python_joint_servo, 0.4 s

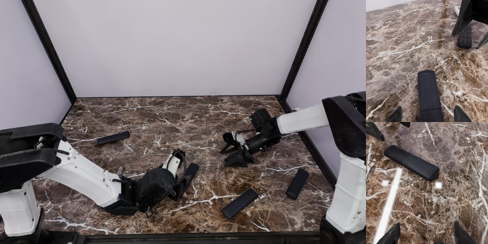R joints 22 111 59 -25 -54 -72, 294 -157 53, -12 82 -56, 99 13 -2, 58. L joints -75 108 43 33 -37 -21, 212 3 68, 75 -50 -44, -55 -84 1, 57. Camera -174 -20 663, 73 3 -68, 4 -100 -1
right.servo_j([0.377, 1.931, 1.033, -0.429, -0.947, -1.253])
right.gripper.move(0.058)
left.servo_j([-1.304, 1.889, 0.755, 0.569, -0.645, -0.365])
left.gripper.move(0.057)

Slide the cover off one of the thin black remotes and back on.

left.servo_j([-1.377, 2.051, 0.802, 0.592, -0.798, -0.503])
left.gripper.move(0.058)
